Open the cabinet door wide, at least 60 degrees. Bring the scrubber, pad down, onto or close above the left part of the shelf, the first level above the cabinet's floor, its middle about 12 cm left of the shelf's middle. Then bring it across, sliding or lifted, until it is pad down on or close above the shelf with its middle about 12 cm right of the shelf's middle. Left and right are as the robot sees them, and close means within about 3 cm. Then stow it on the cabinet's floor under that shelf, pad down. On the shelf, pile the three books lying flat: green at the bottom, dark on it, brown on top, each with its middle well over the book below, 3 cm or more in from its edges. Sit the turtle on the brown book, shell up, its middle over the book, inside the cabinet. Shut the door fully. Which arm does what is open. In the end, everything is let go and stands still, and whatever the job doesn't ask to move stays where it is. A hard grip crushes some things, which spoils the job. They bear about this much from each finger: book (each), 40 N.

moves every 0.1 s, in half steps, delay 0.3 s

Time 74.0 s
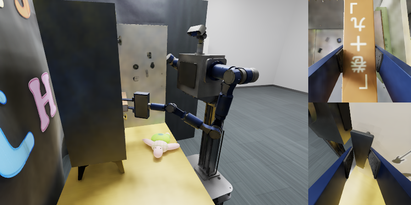C520 R508557559555555437425500434029e476583608 L443586476404500529500600500039e583614439

R502504503
R502504503
R500504504
R500504504 L516502504
R502504503 L533502508
R502504503 L555504514
R502504503 L572506515
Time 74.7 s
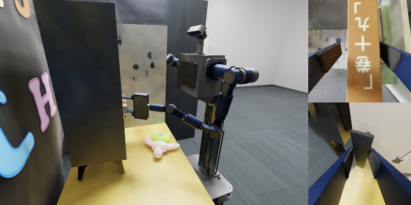C520 R508557559555555437425500434029e476583608 L443586475404499529499600500076e584614439

R502504503 L561508512
R502504503 L543506509
R502504503 L515492517
R500504504 L497480525
R500504504 L485462537e463494524
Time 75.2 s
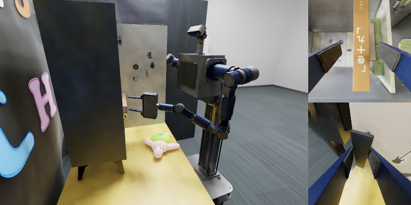C520 R508557559555555437425500434029e476583608 L457586479404499529499600501076e594616443

R502504503 L479450547e453490535
R502504503 L482456541
R502504503 L487468529
R502504503 L477486509
R502504503 L466496497
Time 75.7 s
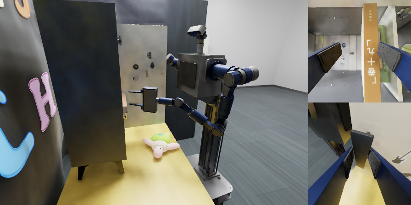C520 R508557559555555437425500434029e476583608 L456580486404499529500600500076e591616448

R500504504 L450498490
R500504504 L439496488
R502504503 L435496485
R502504503 L435498485
R502504503 L437498484
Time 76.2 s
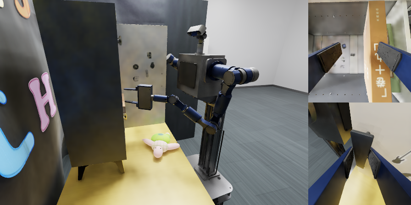C520 R508557559555555437425500434029e476583608 L446576488404500529500600500076e581613450

R502504503 L437498484
R502504503 L448496487
R502504503 L459496490
R502504503 L478498494
R500504504 L495498499
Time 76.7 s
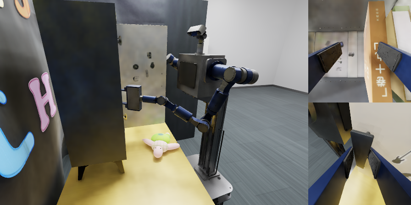C520 R508557559555555437425500434029e476583608 L430576485404499529499600500076e568608447

R500504504
R502504503
R502504503
R502504503
R502504503
R502504503
R502504503 L526500505
R502504503 L551500511
R500504504 L583496490492506495500
R500504504 L606488467483512494500
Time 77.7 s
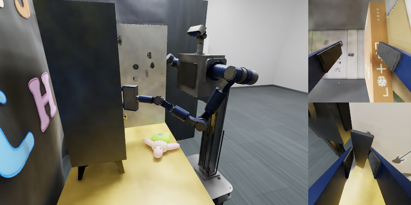C520 R508557559555555437425500434029e476583608 L427575484404499529499600500076e565606444

R502504503 L613516451484514484500
R502504503 L610548446489514474500
R502504503 L594588455500510465500
R502504503 L581612468509504460500
R502504503 L577622473512502458500
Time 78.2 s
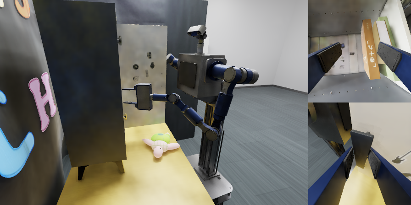C520 R508557559555555437425500434029e476583608 L448574479407507535504600492076e575610428

R500504504 L577622473513502460500
R500504504 L575622474513502460500
R502504503 L576622471512502458500e555480439
R502504503 L575622474512502458500e544472437
R502504503 L574622476512504458500
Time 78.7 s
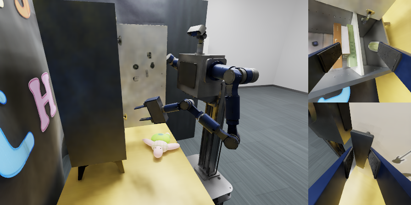C520 R508557559555555437425500434029e476583608 L472605469418538542541591499076e592609409

R502504503 L566626498509510453500
R502504503 L556628515504514449500
R502504503 L546624531501518448505
R500504504 L542626540500520446505
R500504504 L537616543501520448500
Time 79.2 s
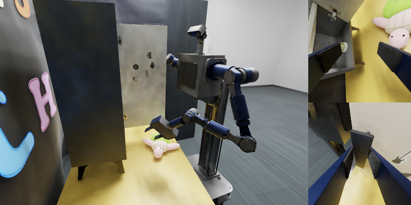C520 R508557559555555437425500434029e476583608 L491639466442564551575566503076e598603395

R502504503 L534608541502520452500
R502504503 L523576531503514466500e439514562
R502504503 L514546524502508476500e462516558
R502504503 L507522515500504488500
R500504504 L501504506
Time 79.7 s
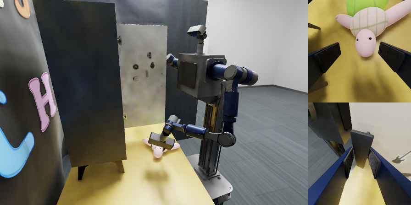C520 R508557559555555437425500434029e476583608 L501669474484580558595528489080e578600398

R500504504
R502504503
R502504503
R502504503
R502504503
R502504503
R500504504 L501516509
R500504504 L501530518
R502504503 L500538528
R502504503 L501544532
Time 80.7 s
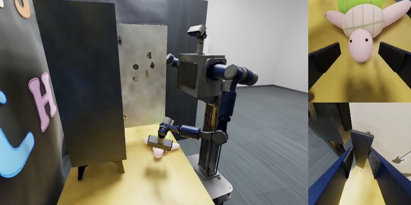C520 R508557559555555437425500434029e476583608 L503676477494581558597517485080e573602406

R502504503 L501540529e504520542
R502504503 L501532525e505518539
R502504503 L501518513502498499460
R502504503 L500504504502498499460
R500504504 L500500500500500500460
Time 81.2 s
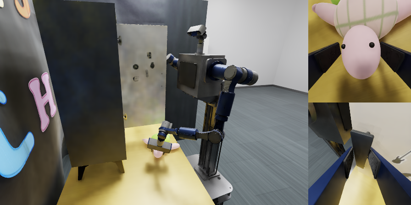C520 R508557559555555437425500434029e476583608 L503685484494581558597518485080e573605413

R500504504 L500500500500500500460
R502504503 L501500502500500500460
R502504503 L501500502500500500460
R502504503 L501480497500496500490
R502504503 L501460497500494500490
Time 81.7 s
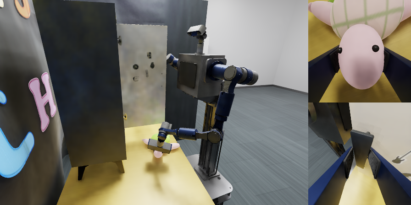C520 R508557559555555437425500434029e476583608 L503687485494581559597518485051e573606415

R502504503 L501442486500476500490
R502504503 L502430476500456500490
R502504503 L507422468500446500490
R500504504 L507414468500444500490
R500504504 L503394470501452502490e562520519
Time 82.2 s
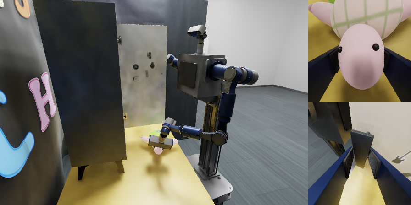C520 R508557559555555437425500434029e476583608 L502679484489581558598517495051e577607412

R502504503 L498376473501460502490e530516526
R502504503 L492366479501470502490
R502504503 L490366483501480502490
R502504503 L486362485502482503490
R502504503 L485360486502482503490
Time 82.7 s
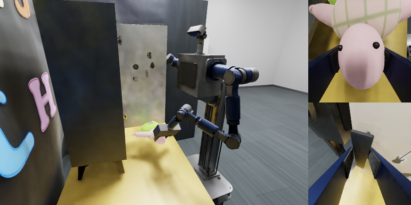C520 R508557559555555437425500434029e476583608 L503649475463581546589517542051e593611413

R502504503 L487362489502484503490
R500504504 L489360493502484503490
R500504504 L490358499501484502490
R502504503 L492358502499486503490
R502504503 L492358510500488504490
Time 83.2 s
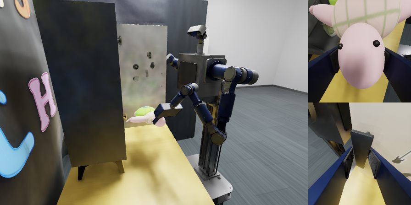C520 R508557559555555437424500434029e476583608 L501614471455580540580517558051e574606417

R502504503 L495358515502488503490
R502504503 L496362516501488502490e391382567
R502504503 L497366518499488503490
R500504504 L498400515499492503490
R500504504 L498430513499496503490e464424503
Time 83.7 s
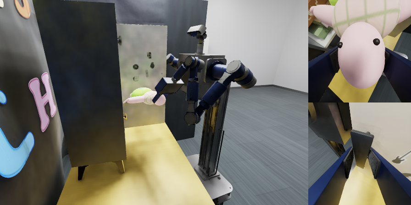C520 R508557559555555437425500434029e476583608 L500578472449579534571516569051e543585427

R502504503 L500466504e484460484
R502504503 L499488498
R502504503
R502504503
R502504503
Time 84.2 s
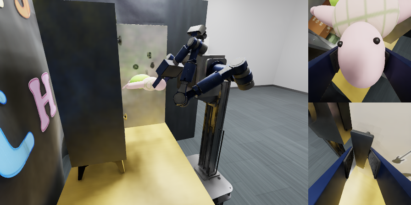C520 R508557559555555437425500434029e476583608 L500559475447579531567517572051e530565435

R502504503
R500504504
R500504504
R502504503
R502504503
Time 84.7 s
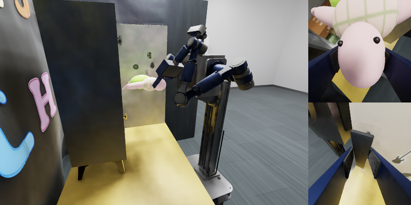C520 R508557559555555437424500434029e476583608 L500559475447579531567517572051e530565435

R502504503
R502504503
R502504503
R500504504
R500504504
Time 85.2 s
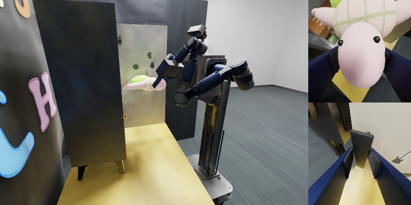C520 R508557559555555437425500434029e476583608 L500559475447579531567517572051e530565435

R502504503
R502504503
R502504503
R502504503
R502504503
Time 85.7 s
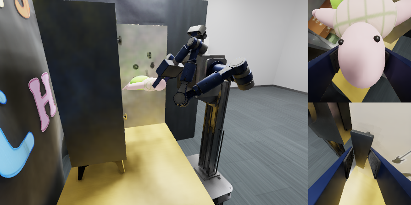C520 R508557559555555437425500434029e476583608 L500559475447579531567517572051e530565435

R502504503
R500504504
R500504504
R502504503
R502504503
R502504503
R502504503
R502504503
R500504504
R500504504
R502504503
R502504503
R502504503
R502504503
R502504503
R500504504
R500504504
R502504503
R502504503
R502504503
R502504503
R502504503 L474502499503494501490
R500504504 L450506498504488502490
R500504504 L414510493505480504490
R502504503 L387512491508474505490e509510464
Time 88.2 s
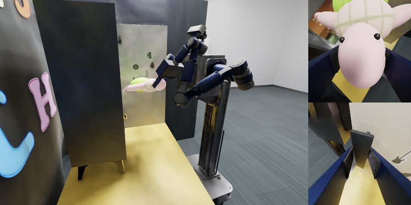C520 R508557559555555437424500434029e476583608 L499558475446579531567517572051e530565434

R502504503 L373514487509470507490e506508475
R502504503 L371514486509470507490
R502504503 L378514491507474508490
R502504503 L388516495505478509490
R502504503 L394518498505482509490
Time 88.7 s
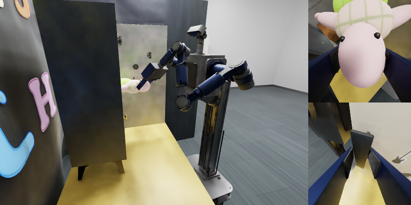C520 R508557559555555437425500434029e476583608 L472561473437574524549514586051e532567428

R500504504 L397518499503486510490
R500504504 L400518500503488510490
R502504503 L402518500503486510490
R502504503 L409522501503488510490
R502504503 L419526502503490510490
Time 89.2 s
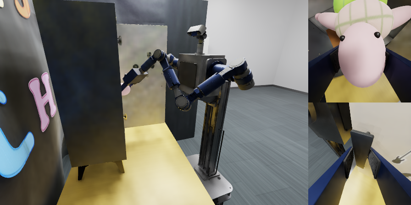C520 R508557559555555437425500434029e476583608 L442566472428568515531513594051e532568430

R502504503 L456530501501494506490
R502504503 L491530501
R502504503 L501518502500500500534
R500504504 L500506500500500500534
R500504504 L500500500500500500522
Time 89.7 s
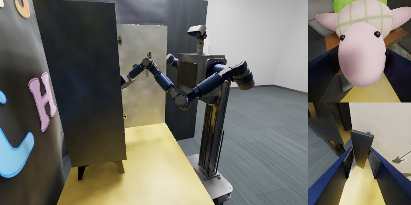C520 R508557559555555437425500434029e476583608 L424572472423563510522512597051e531568434

R502504503
R502504503
R502504503
R502504503
R502504503
R502504503
R500504504
R500504504
R502504503
R502504503
R502504503
R510504482501506502500 L521484499
R517504462501514502500 L543466498
R523504430501524502500 L580460497505498504500
R528504406501534502500 L611462494510498505500
